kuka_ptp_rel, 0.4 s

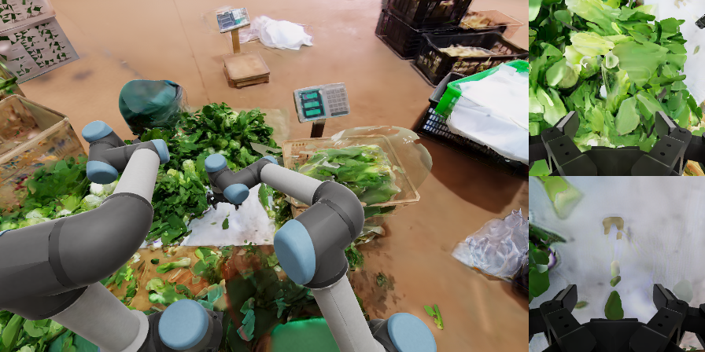R joints -139 -48 75 -116 -90 41, 469 279 68, -1 -1 -100, 0 -100 1, 85. L joints -159 -81 103 -116 -100 66, 482 577 228, 13 -13 -98, -72 -69 0, 85. Camera -110 67 987, 64 4 -77, 6 -100 -1

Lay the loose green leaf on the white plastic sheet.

R: PTP_REL {A1 -0.08, A2 -0.08, A3 -0.02, A4 0.08, A5 0.00, A6 0.10}
R: GRIP(85.0)
